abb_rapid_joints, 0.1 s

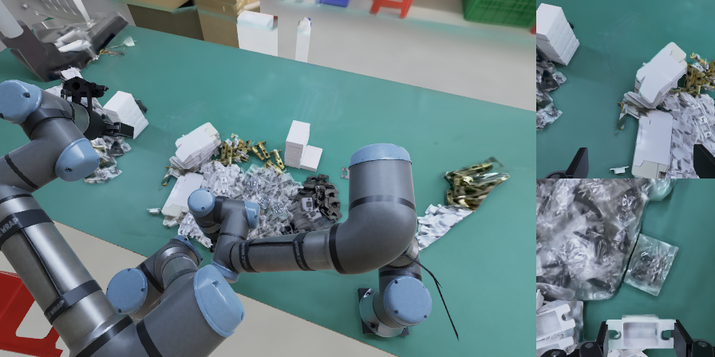R joints -8 -114 -104 -52 90 167, 210 177 60, 0 0 -100, -100 -8 0, 56. L joints -45 -53 -110 -86 69 42, 376 428 439, 49 -2 -87, -3 -100 1, 88. Camera -142 -27 1057, 53 3 -85, 3 -100 -2
T_ROB_R: MoveAbsJ [-7.6,-114.2,-104.3,-51.6,89.8,167.5], vmax, fine, tool0;
T_ROB_R: g_MoveTo 56.5;
T_ROB_L: MoveAbsJ [-45.3,-52.8,-109.8,-86.2,69.0,41.6], vmax, fine, tool0;
T_ROB_L: g_MoveTo 87.6;

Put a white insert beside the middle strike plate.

T_ROB_R: MoveAbsJ [-8.7,-112.0,-105.5,-52.5,89.8,165.1], vmax, fine, tool0;
T_ROB_R: g_MoveTo 39.6;
